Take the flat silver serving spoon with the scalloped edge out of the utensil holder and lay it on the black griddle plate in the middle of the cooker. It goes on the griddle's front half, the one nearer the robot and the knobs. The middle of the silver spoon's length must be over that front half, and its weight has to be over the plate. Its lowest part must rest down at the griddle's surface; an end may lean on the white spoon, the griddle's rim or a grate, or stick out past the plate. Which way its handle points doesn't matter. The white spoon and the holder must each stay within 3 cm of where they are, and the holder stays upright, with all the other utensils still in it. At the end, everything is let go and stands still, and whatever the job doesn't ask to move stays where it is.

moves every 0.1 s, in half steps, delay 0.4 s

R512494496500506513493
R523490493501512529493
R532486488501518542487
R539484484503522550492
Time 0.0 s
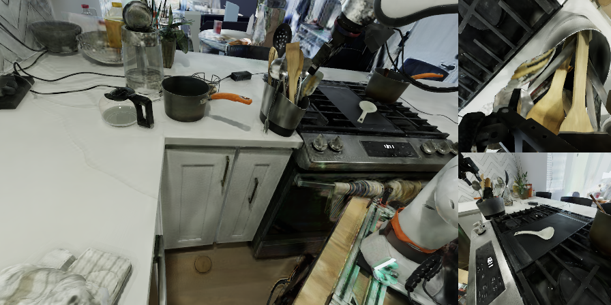C540 R581555427489594532435517426085e663492311

R541486479502524553487
R538488478502524553493
R536494479502524553487
R534496483505524554493
R530502484505524554487
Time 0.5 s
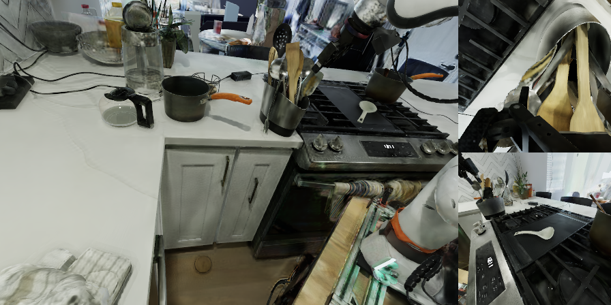C540 R585553428475591534427506432069e669495307

R531504486502524553493
R528508488502524553485
R527508491502524553490
R520510492502522553493
R513510491502520548500
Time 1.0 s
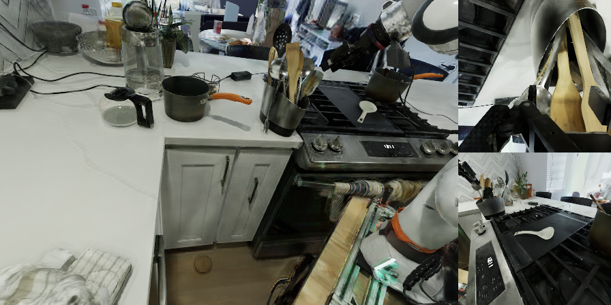C540 R590553427454579540420483442053e680502299

R506508490501514542500
R503506492500512536500
R502506495501512533500
R502506499501512533500
R501506497502510530500
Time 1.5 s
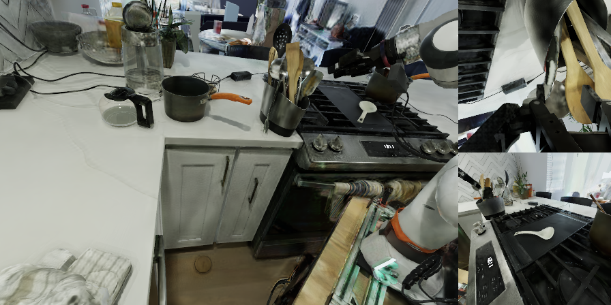C540 R596555428440563550420461454041e688508294

R497502495502504521500
R496496493503500514500
R497492495502498508500
R498490496503500505500
R498492496
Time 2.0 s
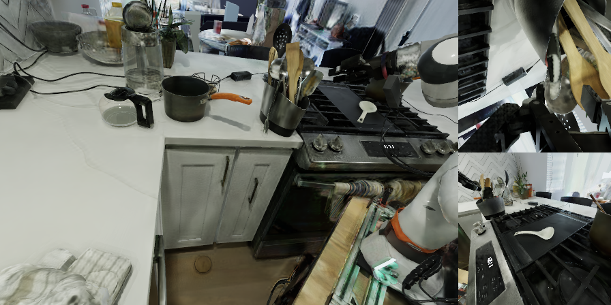C540 R597558429435552555425447460041e695512296

R498494496
R498498496
hold
hold
hold
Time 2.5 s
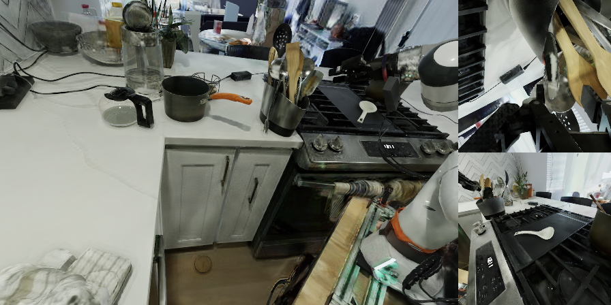C540 R597557429433549556427444461041e697514297

hold
hold
R488514511500498500500
R473526523500496500500
R454540537
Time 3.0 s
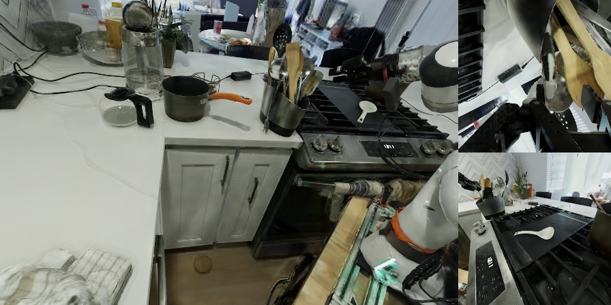C540 R596557428432548556427444460041e698514297

R439550552
R445544551
R452536552497500495500
R463524551499502494500
R479512542500502496460
R490504532500502496460
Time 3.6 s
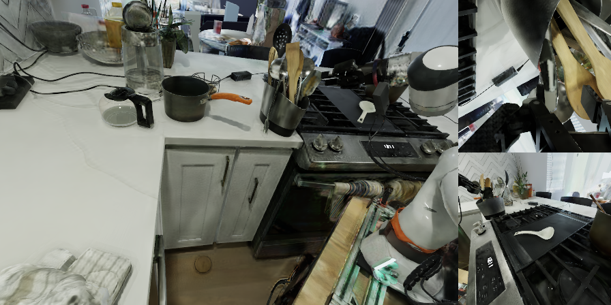C540 R591562431430546554430442458041e701512308

R497498524500502496463
R501494520501502497472
R502492517501502497481
R502494517501502497490
R501494515
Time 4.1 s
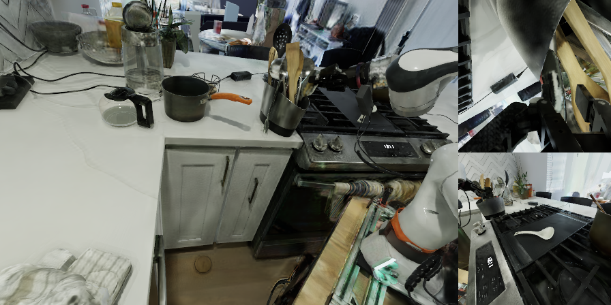C540 R585567435430547554429443458025e698507323

R500494513
R501494511
R500494509
R500496504
hold
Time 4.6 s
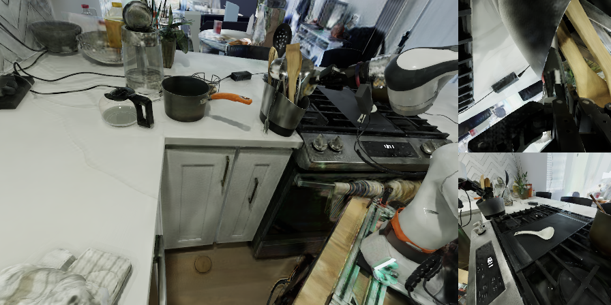C540 R585567436431548554429443459005e697507323

R499496498
R500486496
R501474493
R502442490502498495496
R503416487505500488496
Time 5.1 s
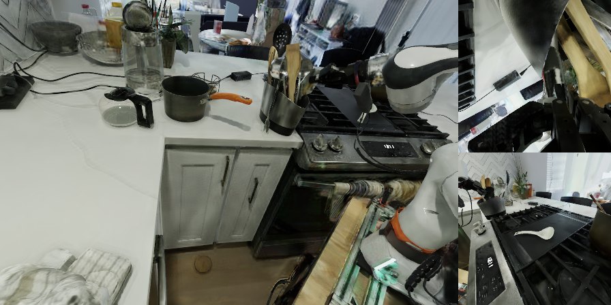C540 R585567438432548555428444459005e696505323

R504386487506500481496
R506370486506502477496
R508364489504502478496
R510362493504504478496
R521378498505504475496e441496429
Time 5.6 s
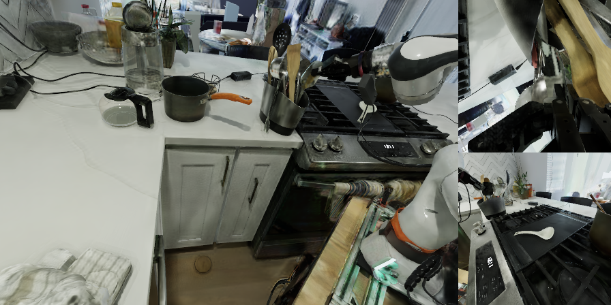C540 R585557438432549555427448456005e693504317

R531390504506504472496e447496444
R538422508503506476496
R539448509502506479496
R531482509499506485496
R523504506497506490496
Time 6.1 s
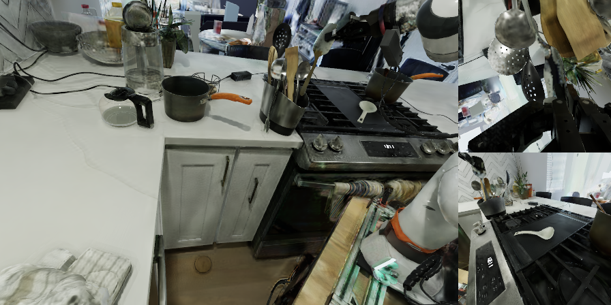C540 R584530437438553558422460452005e683502300

R516516505496506493496
R516520505496506493496
R515518503496506493496
R515518503498506492496
R514514502497506495496
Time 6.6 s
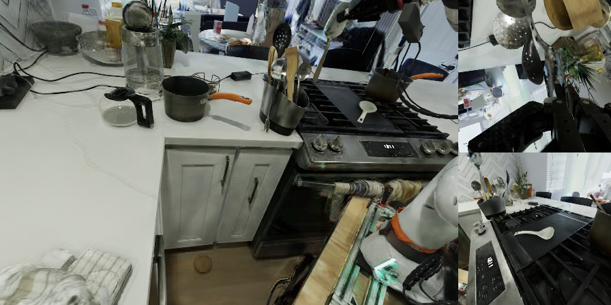C540 R587518437441555559419467451005e679502296

R509510500498504496496
R504506500
R501504497
hold
hold
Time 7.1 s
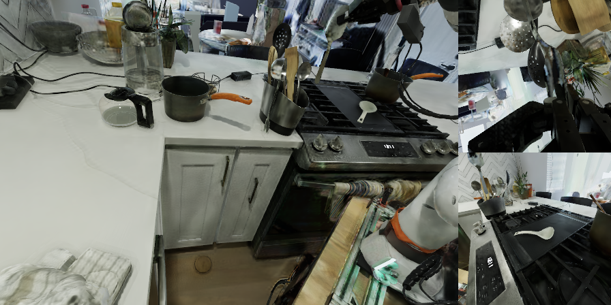C540 R589520438444558560418468453005e678502296

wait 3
R525516510504494491496
R549530520509488482496
R564538528510482477496
R576544533511478474496
R576548535512474471496
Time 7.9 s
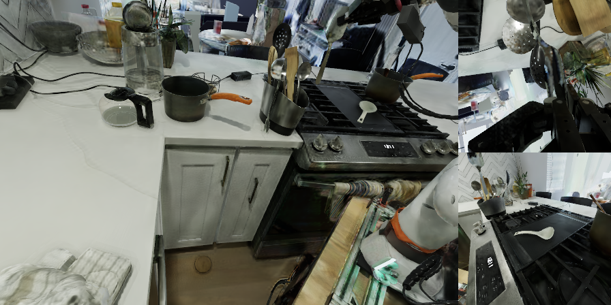C540 R589521438445558560417469454005e677502296

R565544530511474474496
R559546528513472473496
R556548530513470473496
R547542525512472476496
R549546529513470473496
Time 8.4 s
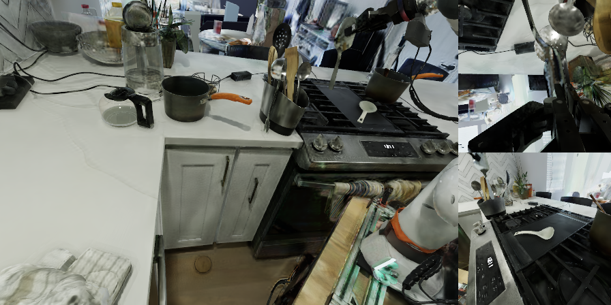C540 R602528443450563559417484446005e679502297

R551548530514468470496
R542542525511472474496
R544546529511470474496
R547548530514468470496
R537540528512472476496
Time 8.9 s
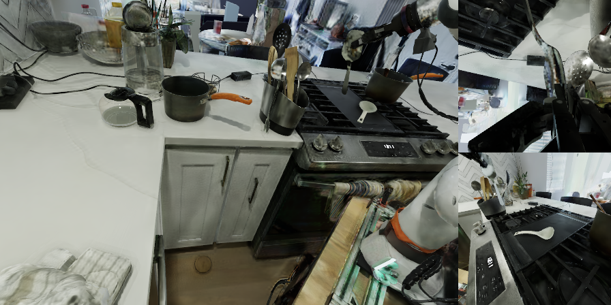C540 R615536448454568557424503436005e682502300

R541546531513470473496
R544548533514468470496
R533540530512472476496
R535544534513472473496
R539548536516470469496
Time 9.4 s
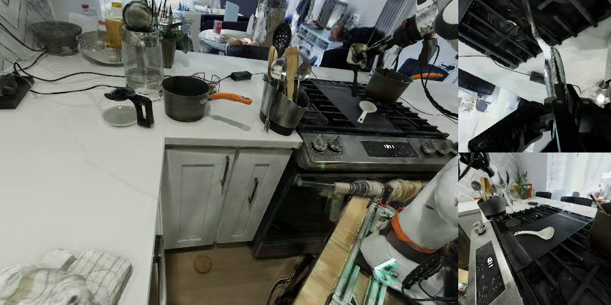C540 R626545453459573556435520426005e684502303

R528536533514474475496
R531542538516472474496
R535548541518468470496
R541558544520464465496
R543566543521464462496
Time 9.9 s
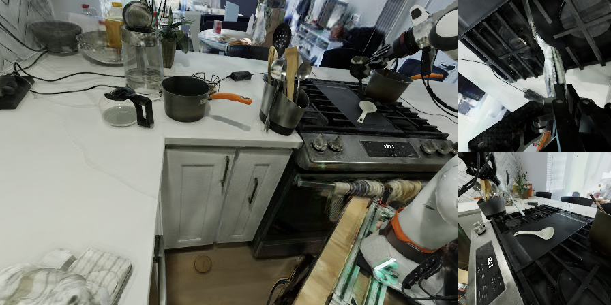C540 R636555456465577554451534420005e685502306

R539570541522462459496
R535574538522462459496
R532576535522462459496
R529576535522462459496
R525576532522462459496
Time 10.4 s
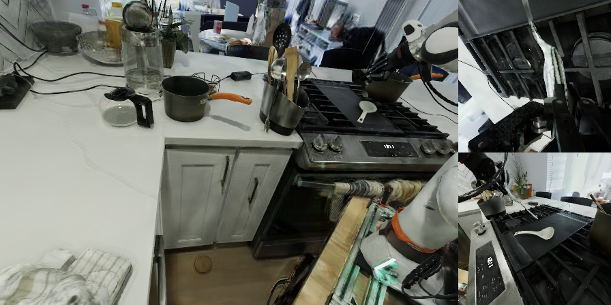C540 R646565461473579555474549417005e685500311

R523576531522462459496
R519576528520462460496
R518576527520462460496
R516576526521462458496
R515576524521462458496
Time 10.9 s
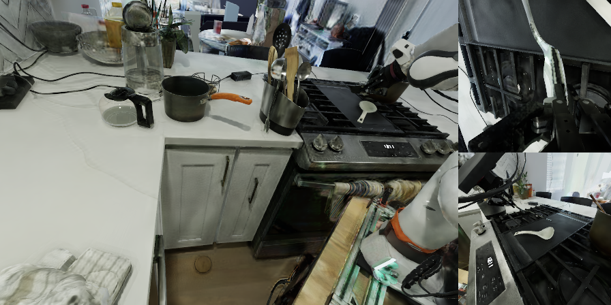C540 R655579465483579558506560420005e683498318

R507572521517472468496
R500566518512482480496
R495548516508490489496
R494534514508492494496
R496518513507494496496
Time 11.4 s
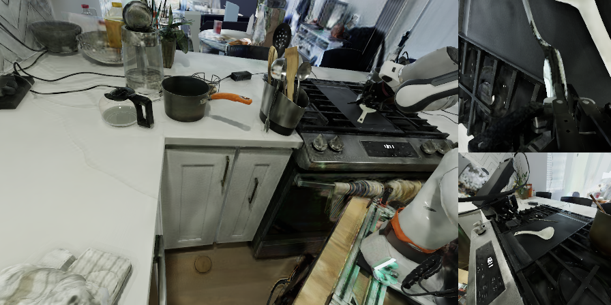C540 R660594467489577563536562431005e677495328

R495510512508496498496
R497510506504496500514
R496510505502498499513
R496508502502498499516
R496504500503498501508
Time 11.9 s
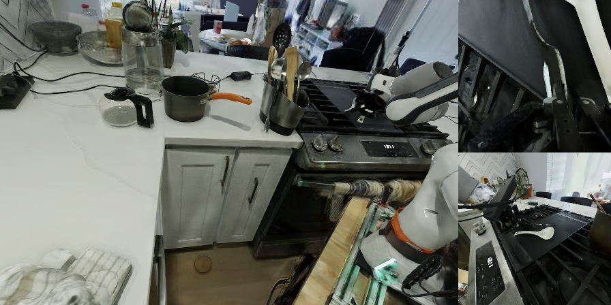C540 R660602469490576565543562434005e671494338

R497486486
R501472470
R504446446504498500521
R507428427504498503521
R506398425505498504540e570530322
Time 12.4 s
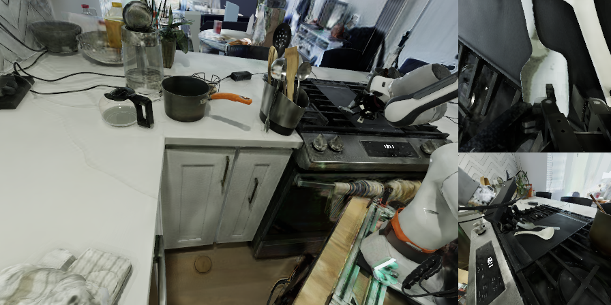C540 R660603469491576565544561434022e670494338

R504370428505496506540
R497376445506496508540
R489394456506496508535
R481436467505494509527
R479470477503494505518
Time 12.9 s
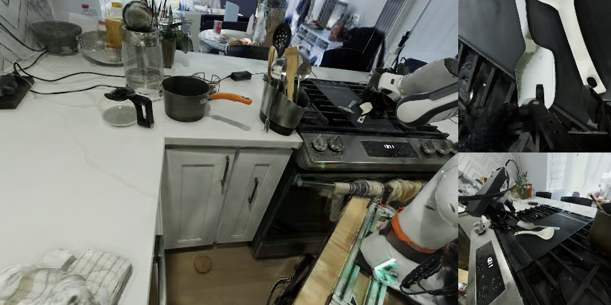C540 R663596460494577564545559433046e672493325

R478492484502494504510
R483500489501494502500
R485502492
R487500493
R488498495
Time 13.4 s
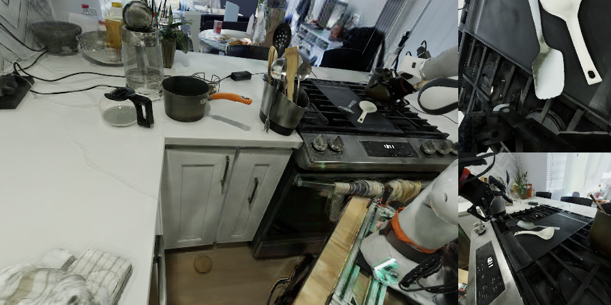C540 R664581455492575566543562435085e681500306

R491496496
R494496497
R497498499
hold
hold
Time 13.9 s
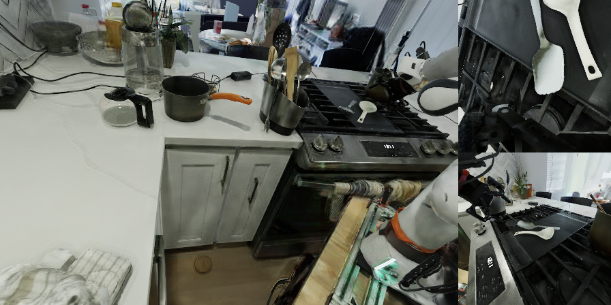C540 R662581454491575566544562435085e682500305

hold
hold
hold
hold
hold
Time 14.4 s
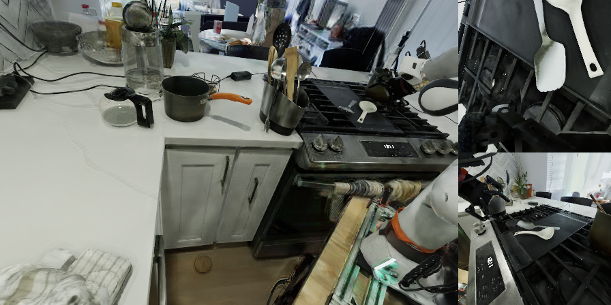C540 R662580454490574566544563436085e683501304

hold
hold
hold
hold
hold
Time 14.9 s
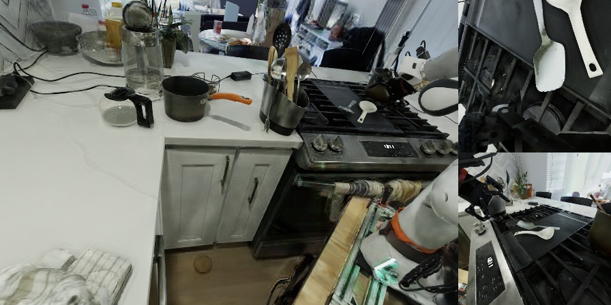C540 R662581454490574566545563436085e683501304

hold
hold
hold
hold
hold
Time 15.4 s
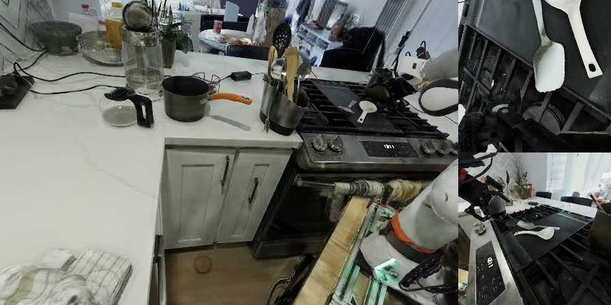C540 R662581454490574566544563436085e683501304

done
